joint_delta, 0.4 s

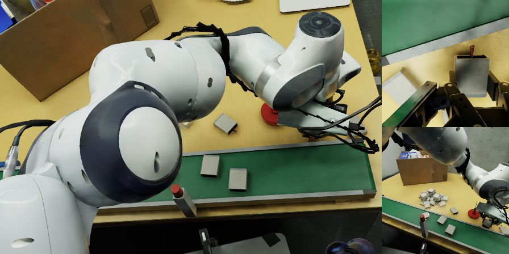R joints 0 65 -39 -86 50 134 -37, 587 -366 29, 1 -1 -100, 37 93 -1, 41. Camera 109 -225 871, 53 16 -84, -6 -97 -22

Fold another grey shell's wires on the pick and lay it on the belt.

R446546476709447360590460
